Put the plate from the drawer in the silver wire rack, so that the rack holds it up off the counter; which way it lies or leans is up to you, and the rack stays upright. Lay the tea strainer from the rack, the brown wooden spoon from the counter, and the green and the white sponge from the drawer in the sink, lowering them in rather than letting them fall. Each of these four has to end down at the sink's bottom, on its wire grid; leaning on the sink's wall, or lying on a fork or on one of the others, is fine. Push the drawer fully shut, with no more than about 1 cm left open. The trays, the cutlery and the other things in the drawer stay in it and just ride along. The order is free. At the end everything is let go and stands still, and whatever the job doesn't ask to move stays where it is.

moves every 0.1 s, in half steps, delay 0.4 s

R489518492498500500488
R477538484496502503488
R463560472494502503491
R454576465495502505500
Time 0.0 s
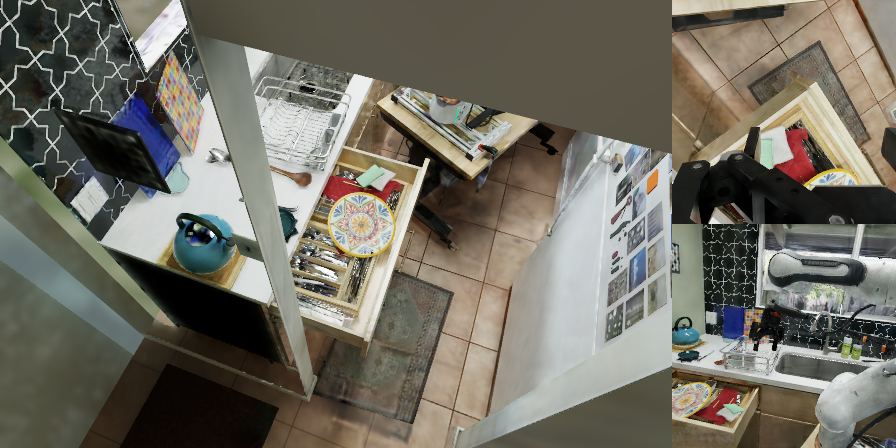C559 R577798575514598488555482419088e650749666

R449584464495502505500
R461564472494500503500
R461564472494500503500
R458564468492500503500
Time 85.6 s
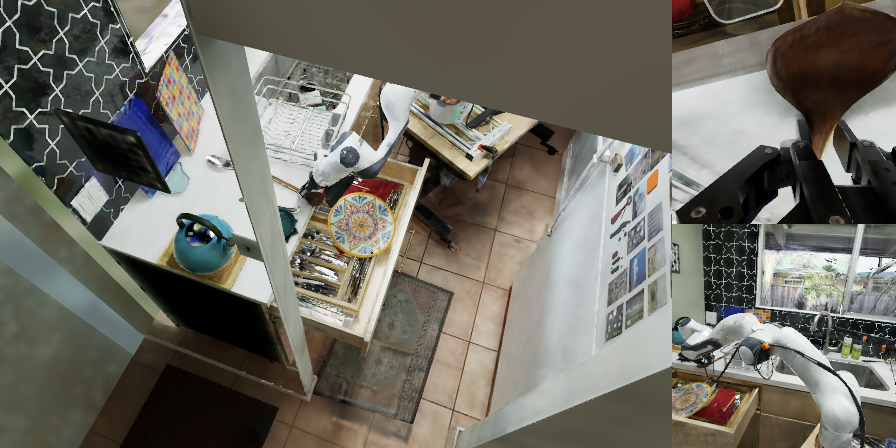C559 R463862499450584521446489417024e574787575

R567370499497498494490
R546336507
R531342515
R521360517501498494490
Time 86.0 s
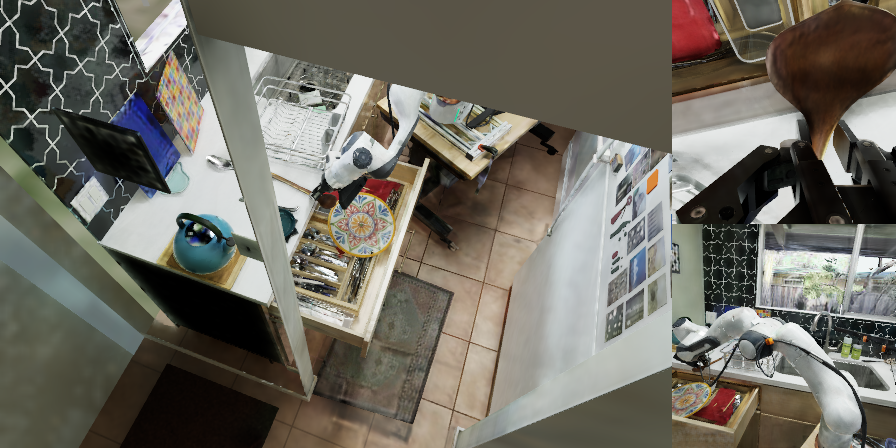C559 R474860495451585520447489416024e579779575

R516406512501496494490
R513444508503496493490
R513470504503496493490
R511480502503496493490
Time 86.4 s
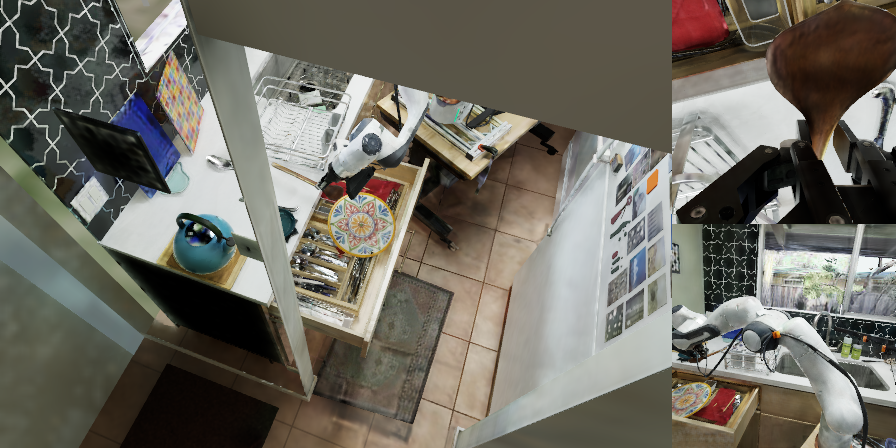C559 R478841495451585519446487417024e583772578

R510478500501496494490
R508478501501496494490
R506478501
R502480502
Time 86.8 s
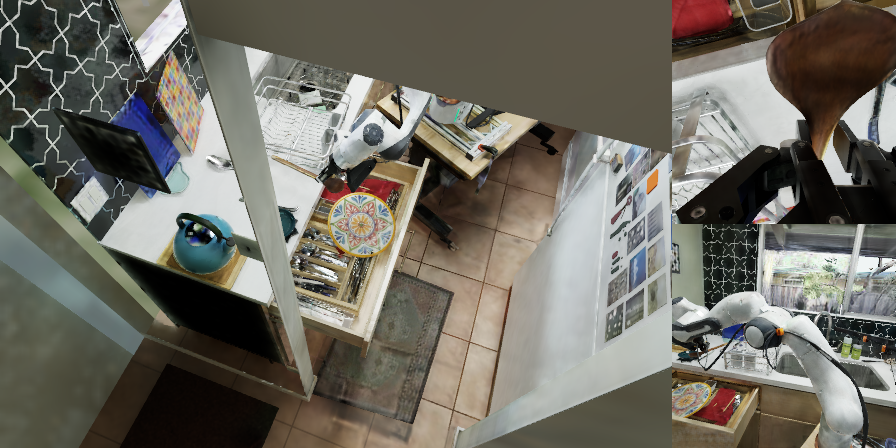C559 R479837496452585519446488417024e584770579

R501486504
R501494504
hold
R502504502
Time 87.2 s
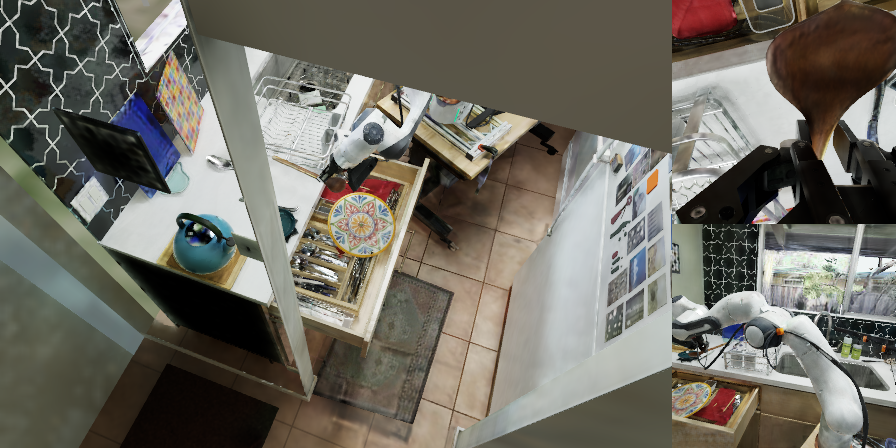C559 R480835496453586519447490416024e583770579

R502504502
R502504502
R502504502
R502504502
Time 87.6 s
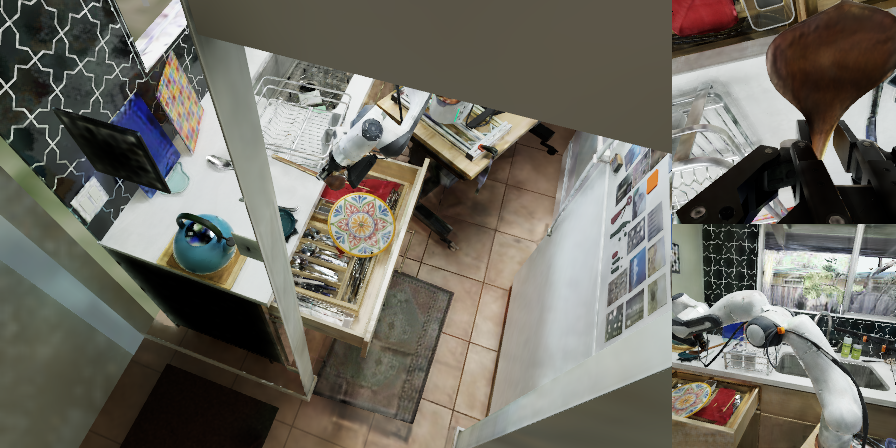C559 R479833496454587518447490416024e583769580

R502504502
hold
hold
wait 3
R493472519508498509490
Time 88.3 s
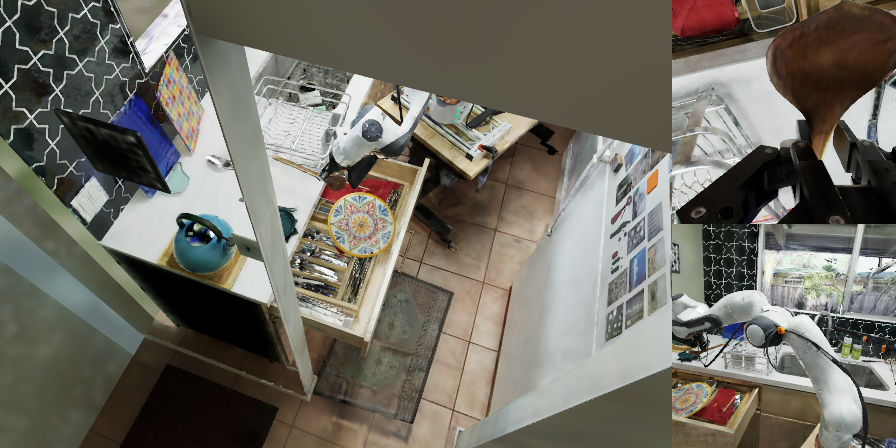C559 R480834496454587519447490416024e583769580

R484448541515498516490
R479436568517500517490
R478434587519504515490
R480440599516506514490
R487456581514506510490
R490468585511510504490
R492476588508514501490
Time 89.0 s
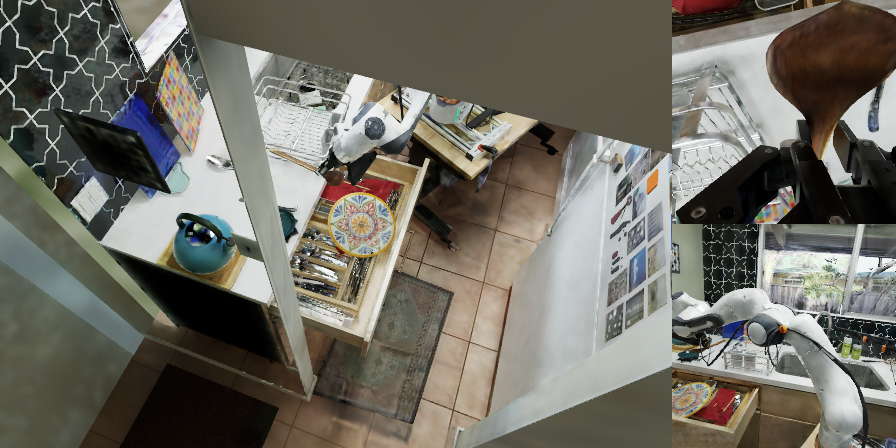C559 R477828502449583523448491415024e585766582

R490478599506516501490
R489482581504514501490
R490484585502516500490
R490488589502518498490
